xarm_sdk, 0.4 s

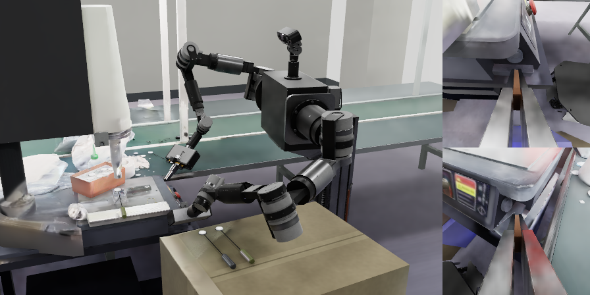R 581 -168 7, 63 49 -60, 61 -79 0, 0. L 566 213 -7, 14 -79 -60, -98 -17 0, 0. Base. Camera 738 1791 865, -19 -92 -34, -98 20 0
right.set_servo_cartesian([581.0, -168.5, 7.3, -180.0, -53.0, 37.6])
right.set_gripper_position(0)
left.set_servo_cartesian([565.8, 212.7, -6.8, 179.8, -52.9, -79.9])
left.set_gripper_position(0)
base.move(0.0, 0.0, 0.0)

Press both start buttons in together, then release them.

right.set_servo_cartesian([589.2, -162.2, -2.7, -180.0, -53.0, 37.6])
left.set_servo_cartesian([568.1, 200.8, -15.2, 179.8, -52.9, -79.9])
